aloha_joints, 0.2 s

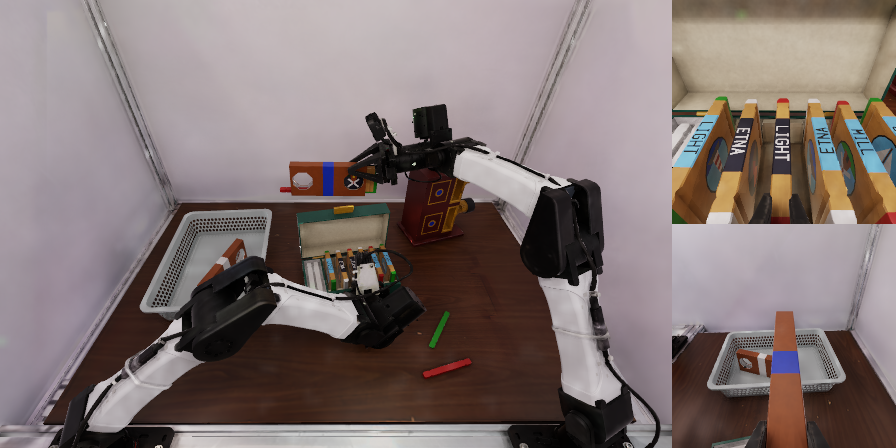R joints 24 128 122 -19 -64 -22, 454 -31 306, -1 98 -18, 100 0 -1, 21. L joints -69 145 104 -10 -73 -51, 340 -45 57, 96 17 -23, 18 -98 0, 12. Camera -176 10 659, 77 0 -63, 0 -100 0
[-1.208, 2.537, 1.811, -0.175, -1.274, -0.888, 0.12, 0.416, 2.234, 2.136, -0.335, -1.124, -0.385, 0.22]

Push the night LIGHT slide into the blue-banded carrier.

[-1.208, 2.491, 1.817, -0.222, -1.274, -0.879, 0.00, 0.416, 2.234, 2.136, -0.335, -1.124, -0.385, 0.00]
